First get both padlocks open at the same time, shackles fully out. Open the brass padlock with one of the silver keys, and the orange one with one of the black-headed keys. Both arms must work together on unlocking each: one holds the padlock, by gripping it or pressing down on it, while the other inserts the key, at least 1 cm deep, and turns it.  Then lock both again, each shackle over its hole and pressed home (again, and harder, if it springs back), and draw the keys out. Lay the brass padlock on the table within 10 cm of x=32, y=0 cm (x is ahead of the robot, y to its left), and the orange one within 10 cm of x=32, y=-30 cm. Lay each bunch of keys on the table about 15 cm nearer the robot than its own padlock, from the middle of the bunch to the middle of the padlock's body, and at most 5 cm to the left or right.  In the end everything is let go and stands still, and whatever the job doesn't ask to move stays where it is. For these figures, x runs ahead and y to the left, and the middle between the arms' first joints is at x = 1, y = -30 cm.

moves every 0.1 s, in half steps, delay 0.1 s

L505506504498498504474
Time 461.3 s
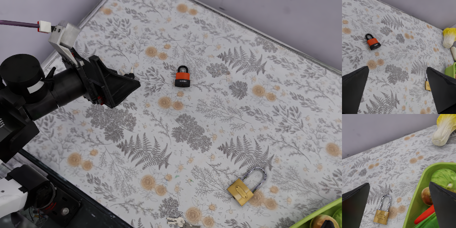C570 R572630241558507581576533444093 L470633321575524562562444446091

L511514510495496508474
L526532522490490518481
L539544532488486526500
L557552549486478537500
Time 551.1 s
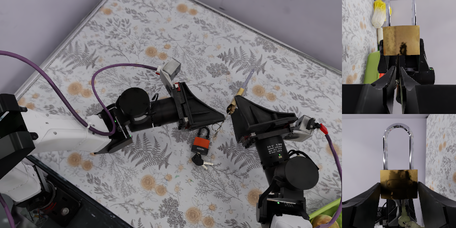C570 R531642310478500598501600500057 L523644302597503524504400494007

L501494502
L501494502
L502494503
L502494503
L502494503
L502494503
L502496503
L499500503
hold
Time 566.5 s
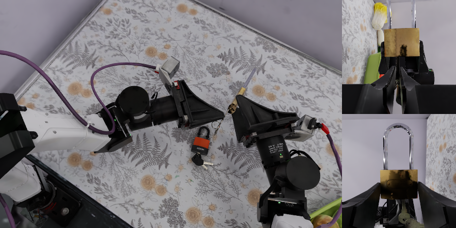C570 R532642311478500598501600500057 L523644304597502526504400493007

R503502501 L501500487
R504502502 L501500487
R504502502 L501500487
R504502502 L501500487
R504502502 L502500489
R504502502 L502500489
R504502502 L501500490
R504502502 L502500492
R506502501 L500500493
R506502501 L501500494
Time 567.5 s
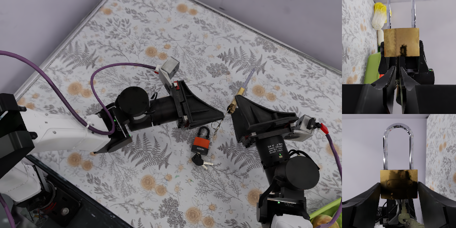C570 R531642310478500598501600500057 L523644303597502525504400493007

R507502500 L501500494
R506500501
R506498501
R506498501
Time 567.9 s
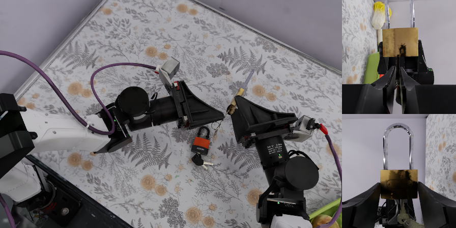C570 R531643310478501598501600500057 L523644303597502524504400493007

R504498502
R504498502
R504498502 L502502496
R504498502 L505502497
R503498501 L507502496
L506502494
L507502493
L507502496
L506502498
L506502501
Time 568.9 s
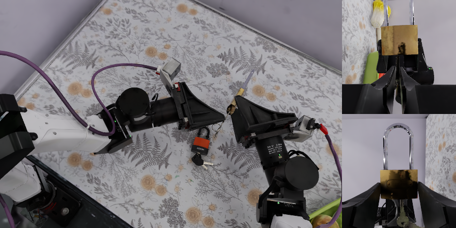C570 R531643310478501598501600500057 L523644302597502524503400493007

L506502501
L504502500
L504502500
L504502502
L503502505
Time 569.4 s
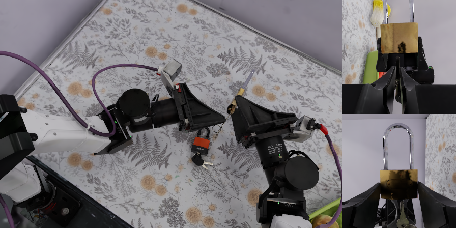C570 R531643310479501598501600500057 L523644301597502523503400493007

L502502506
L503502505
L502500503
L502498503
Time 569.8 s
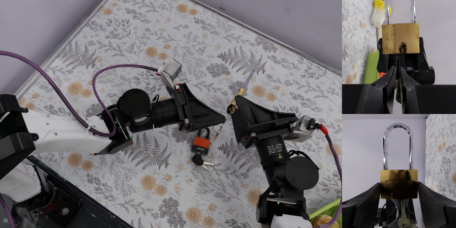C570 R531643310479501598501600500057 L524645302597502524504400493007

L502496503
L501496502
hold
hold
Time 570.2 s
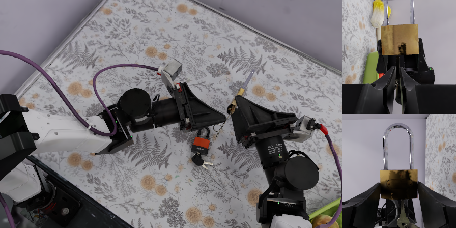C570 R531643310479501598501600500057 L524644302597502524504400493007

hold
hold
L498502501
L498504501
L499504503
L498504501
L500504500
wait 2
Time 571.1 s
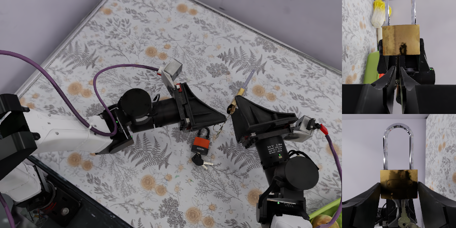C570 R531643310479501598501600500057 L524645302597502524504400493007

hold
hold
hold
hold
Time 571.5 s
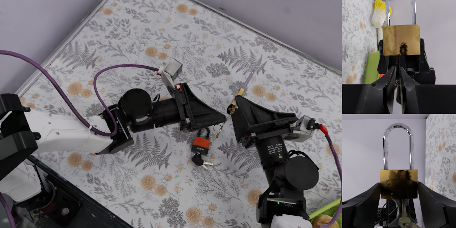C570 R531643310479501598501600500057 L524645302597502524504400493007

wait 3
L498502501
L499500503
L499500503
L498498504
L498498504
L498498504
L498498504
L498500504
L499500503
L499498503
hold
L500500504
L500498504
L503500505
L506500506
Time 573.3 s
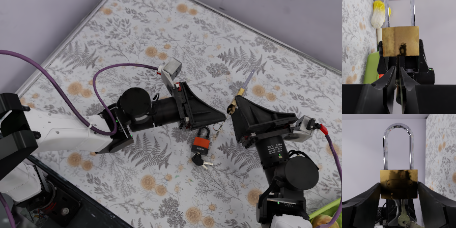C570 R531643310479501598501600500057 L524644303597502524503400493007

L506500506
L506502510
L506506510
L507510507
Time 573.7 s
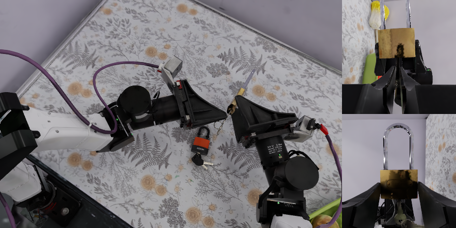C570 R532643310479500598501600500057 L524643304597500524502400492007

L506512506
L505512504
L504512502
L504512502
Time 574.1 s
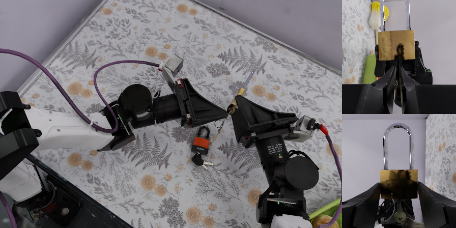C570 R532643310479500598501600500057 L525643304597500524502400492007

L504512502
L503510501
L501510502
L500510500
L500510500
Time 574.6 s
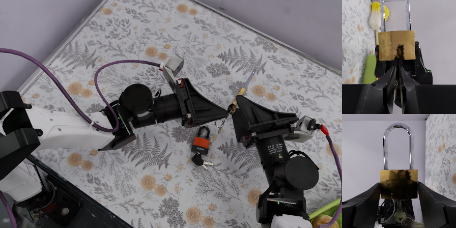C570 R532643311480501598501600499057 L525643304597500524502400492007

L500510500
L500510500
L500510500
L500510500
L500508500
L500508500
L500508500
L500506500
L500506500
L500506500
L500506500
L500506500
L500506500
L500506500
L500506500
L501506502
R498496501 L503506505
L506506510
L507506515
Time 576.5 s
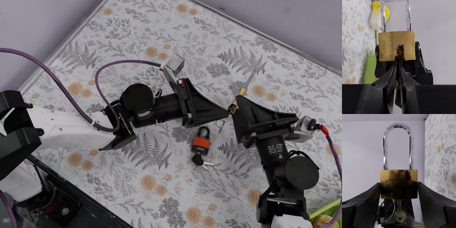C570 R532643311480501598501600499057 L526643304597501523502400493007

R497496499 L507506515
R496496500 L506506513
R497494499 L504506514
R497496499 L502504511
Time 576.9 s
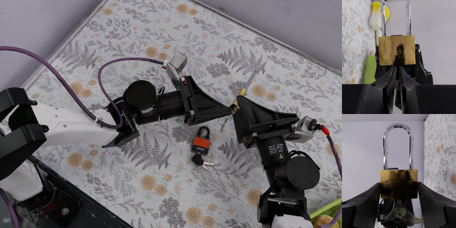C570 R533643311480501598502600499057 L527643306597501523502400493007

R497494499 L500504507
R497496499 L499506506
R497496499 L499506506
R497496499 L499506506
R497496499 L499506506
R497496499 L499506506
R497496499 L499506506
R497496499 L499504506
R498496501 L499504506
R497496499 L500504504
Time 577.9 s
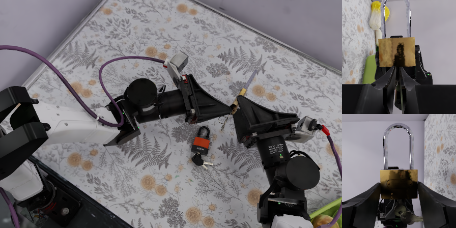C570 R533643311480501598502600499057 L527643306598501522502400494007

R497496499 L500504504
R497496499 L500504504
R497496499 L499504503504496507494
R497496499 L499504503508496512494
R497496499 L499504503513496520494
R496496500 L499502503517494530494
R494496499 L497500502520494535494
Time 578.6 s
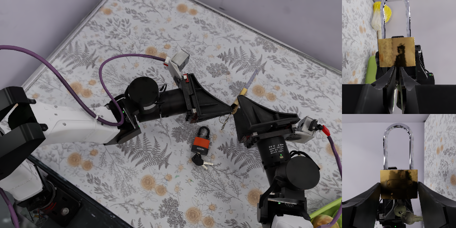C570 R533643311481501598502600499057 L527643307597505522508401489007

R494496499 L497504502521492536494
R494498499 L496504500524492537494
R494498499 L497506499524490537494
R494498499 L497506499525490539494
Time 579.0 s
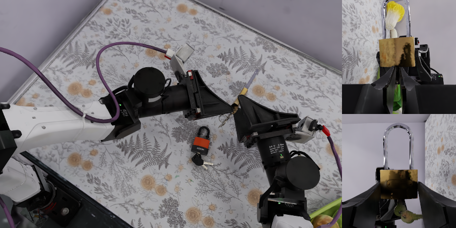C570 R533643311481501598501600499057 L528642307596518523523405480007

R494498499 L497506499526490540494
R494498499 L497506502529490541494
R494498499 L494506502530490543494
R492498498 L494506502530490543494
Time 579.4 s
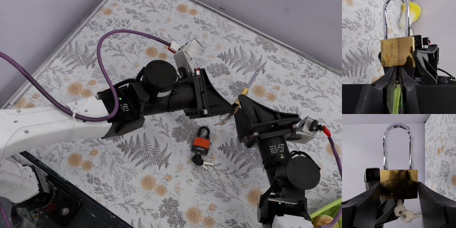C570 R534643311482501598501600499057 L528642307591532526539413470007

R492498498 L492506503531490544494
R492498498 L492506503532488546494
R492498498 L492506503534488545494
R494500499 L495508503529490538494
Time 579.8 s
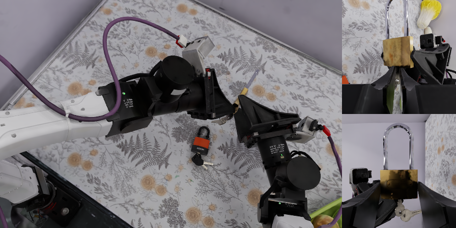C570 R533643311481501598501600500057 L528641306582546533556428459007

R496500500 L496510505525492532494
L497510502517494520494
L498510501510494512494
L499510503506496506494
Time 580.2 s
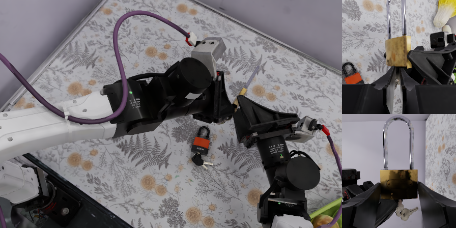C570 R532643311480501598501600499057 L527641306576553538565440454007

L501508502504496502494
R504500502 L504508502
R506498501 L504508502
R506498501 L504508502
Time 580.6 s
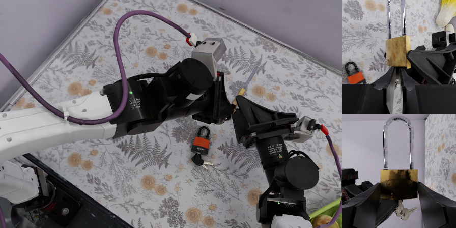C570 R532643311479501598502600499057 L527641306575553539566441453007

R506498501 L504508502
R504498502 L504508502
R504498502 L504508502
R504498502 L504508502
R504498502 L504508502
R504498502 L504506502
R503498501 L504506502
R503498501 L504506502
R503498501 L504506502497496492494
R503498501 L504508502493496485494
R503498501 L502508503482498469494
R503496501 L500508504471498452494
R501492502 L499504503461502439494
R501490502 L499502503459502436494
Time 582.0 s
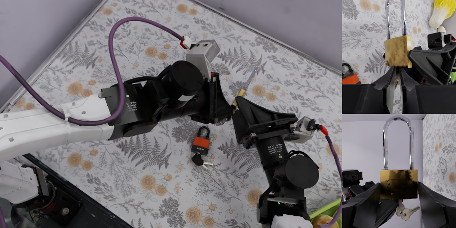C570 R532644310480503598502600497057 L527643306583544534556428459007

R501488502 L499500503457502437494
R500488500 L499500503458502439494
R500486500 L499498503461502442494
R500486500 L499498503463502445494
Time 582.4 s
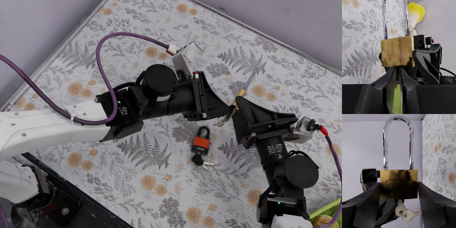C570 R533645311480503598502600497057 L527644306593525527532409474007

R499486498 L497498502465502449494
R497486499 L494498499467502452494
R494486499 L493498500471500459494
R492488498506496501490 L490496499476500466494
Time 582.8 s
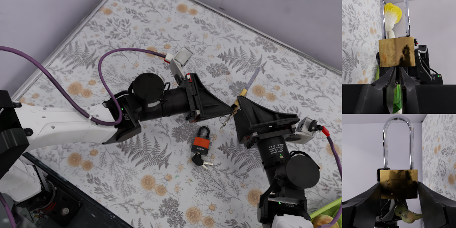C570 R534645311481503598502600497057 L528644307597507523510401487007

R492488498506496501490 L490496499483500477494
R492488498 L490498499489500486494
R492492498 L488502496492500495494
R492498498 L487506494494500502494
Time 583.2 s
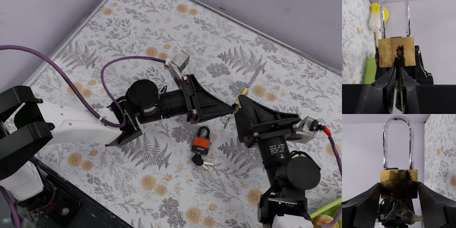C570 R534643311481500598502600500057 L528643307597498523500400491007

R492502498 L484510489496500505494
R493504500 L480510484495498508494
R494504499 L477510475495498508494
R497502499 L471508466497500507494
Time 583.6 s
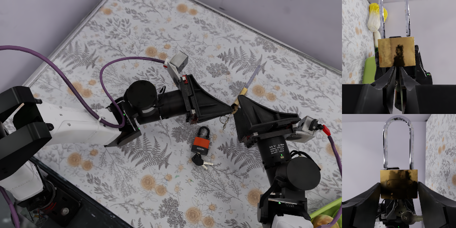C570 R532643310479500598501600500057 L526643306597499523501400492007

R504504502 L471508459497500507494
R511504502 L471508452497500507494
R518504505497510499490 L475506450497502507494
R526504507497512499490 L478506447499506506494
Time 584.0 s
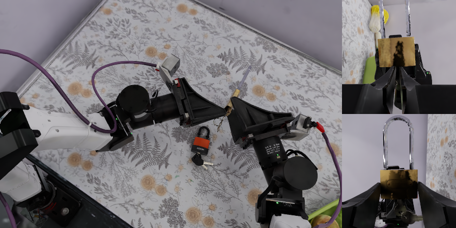C570 R528642309473500596501600500057 L523643305596500528502400492007

R533504510497516499490 L483506451498508504494
R534502512497516499490 L488506455498512504494
R531502511499516498490 L491506456498512504494
R531504511497516499490 L493506455498514504494
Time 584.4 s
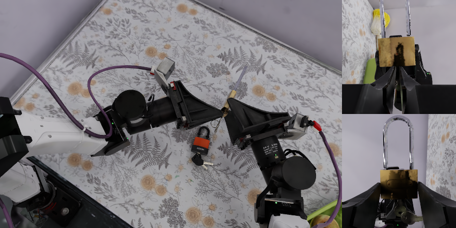C570 R527642309471500596501600500057 L522643304595500531503400492007

R531502511497516499490 L491506456498514504494
R527502509499514498490 L492506458498514504494
R521502508500510500490 L493504464498512501494
R513502501 L498496478499510498494
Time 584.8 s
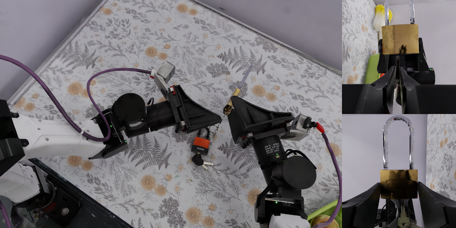C570 R532640311479497598501600503057 L520649300596509527511401496007

R494522494493498500490 L504456491505506485494
R482540490486492500490 L506438498508502479494
R480542491486492500490 L507438503508500479494
R482542490486492500490 L508440505508500479494
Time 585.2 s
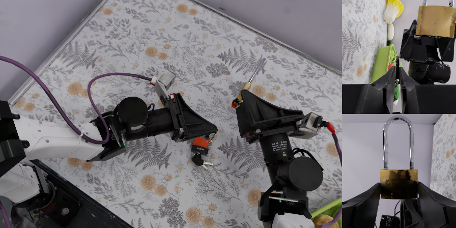C570 R533638312482494598501600506057 L520651298596512524513401497007

R483540492486492500490 L508444505509500480494
R487536491488494500490 L507452503506500484494
R491530494490496499490 L505464504504498488494
R495518496 L502480503500498493494
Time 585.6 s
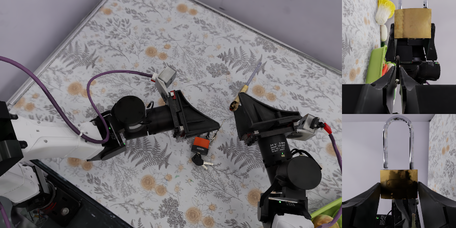C570 R532641311480499598500600501057 L521644298597503524505400493007

R497508499 L501496502
L501506502
L501510502
L501510502
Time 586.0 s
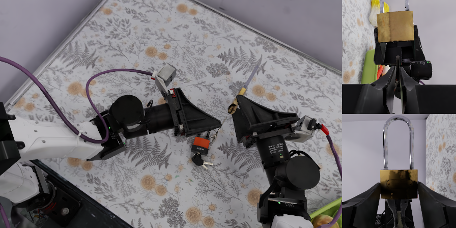C570 R532643311479501598500600499057 L521642298597501524503400493007

L501510502
L501510502
L499510503
L499510503
L499510503
L499510503
L483510504500500504494
L467510504
L431518504505498516494
L395528503513498527494
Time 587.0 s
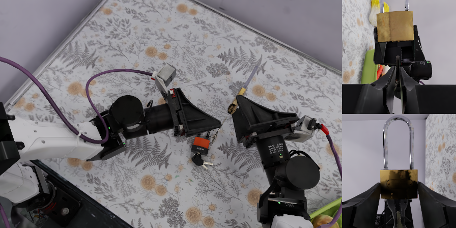C570 R532643311479501598501600499057 L519643298597502525503400493007

L374544500523494547494
L371564495529496564494
L373596487531496582494
L369630484530494595494
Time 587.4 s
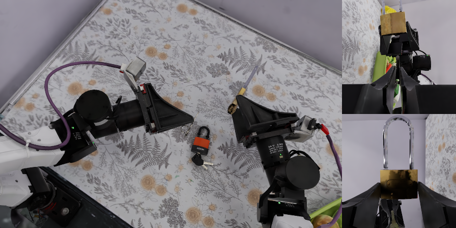C570 R532643311479501598501600499057 L501638299594511531518404479007

L363654486526492604494
L356658490526488607494
L349650494529486608494
L346636497532486605494
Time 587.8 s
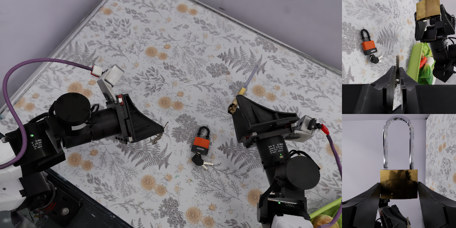C570 R532642311479501598501600500057 L484651297582541540554422468007

L346618497533488603494
L346606497535488599494
L345596499535488599494
L342590502536486598494
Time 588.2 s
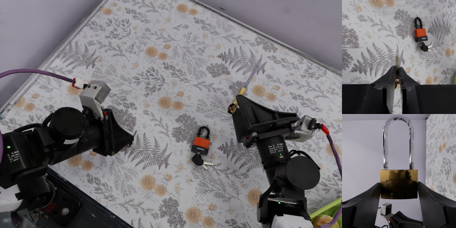C570 R532642311479500598501600500057 L466664296559562552581456461007

L353602504533486588494
L364614506529486579494
L392616510520488561494
L420602509515490545494
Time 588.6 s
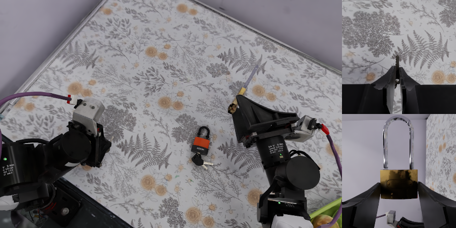C570 R532642311479500598501600500057 L451676295536568563591488460007

L449574509508494528494
L468562509507496519494
L478552507506498513494
L483548506505498511494
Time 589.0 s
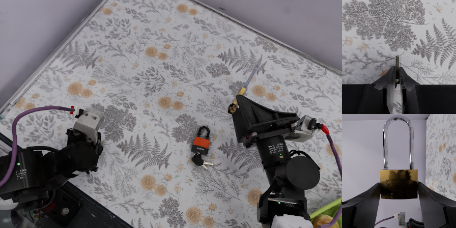C570 R532642311479500598501600500057 L447684295529570566592497462007

L482538505504498509494
L483528504504498509494
L482520505504498509494
L481520503504498509494
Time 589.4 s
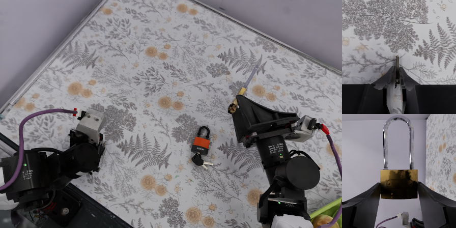C570 R532642311479500598501600500057 L447686296530569566592497462007

L478522502502498511518
L477522501502498511518
L478520500500500512516
L484512501501500509500
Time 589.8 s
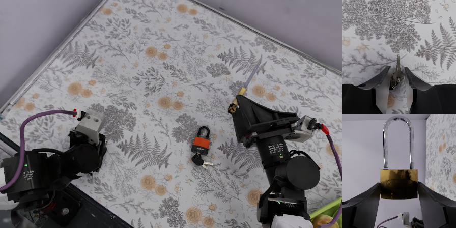C570 R532642311479500598501600500057 L446688296528569567593499463024

L491506501500500507500
L493504500
L494504499
hold
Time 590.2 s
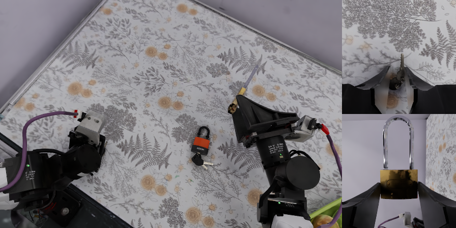C570 R532642311479500598501600500057 L445688296526570567593501463024

hold
hold
hold
hold
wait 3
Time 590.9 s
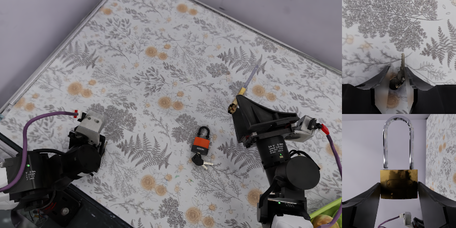C570 R532642311479500598501600500057 L445689296526570567593502463024

hold
L500484500
L500468500
L502430499
L507396500
L530378509494506487540
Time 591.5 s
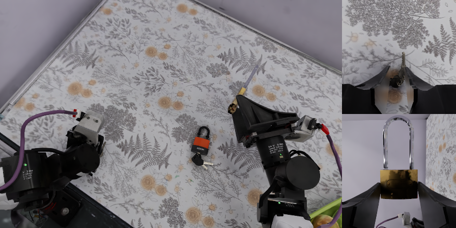C570 R532642311479500598501600500057 L444683296524570567593503463024

L540384517485510481540
L568418528467518471540
L599440532454530458514
L633454534447542446509
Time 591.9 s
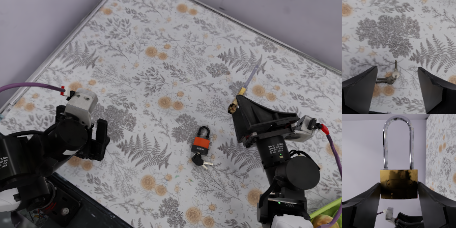C570 R532642311479500598501600500057 L449668302530574560593490466074

L660446535447550432500
L677426539451552420500
L683410544456550412500
L679400547458548408500
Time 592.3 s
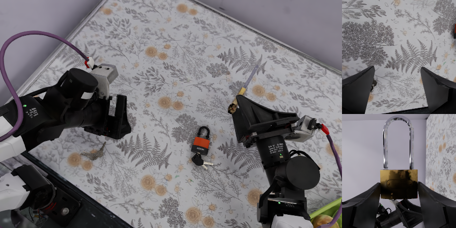C570 R532642311479501598501600500057 L469668309556578526581454463075

L673398548458544408500
L668396547454542410500
L661394547453540411500
L654390548450538411500
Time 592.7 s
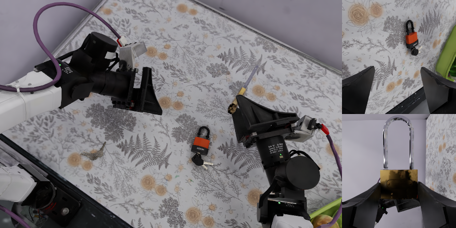C570 R532642311479501598501600500057 L488663316578562502559426469075

L644388548450538411500
L631390545452536417500
L619388540455536419500
L608390528463536427500
